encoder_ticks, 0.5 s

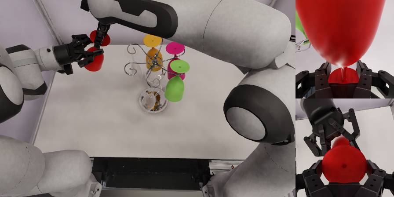R joints 37 10 6 -95 18 122 -91, 466 202 408, 2 41 -91, 99 -13 -4, 73. L joints 9 -6 13 -146 -88 86 -74, 467 221 369, 32 -95 5, 93 32 19, 47. Camera -98 9 947, 50 2 -87, 3 -100 -1
2473,2167,2114,969,2255,3431,1012,73,2156,1979,2198,388,1049,3031,1209,47

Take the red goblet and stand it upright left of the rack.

2473,2167,2114,969,2251,3431,1012,32,2155,1951,2190,372,1029,3050,1190,47
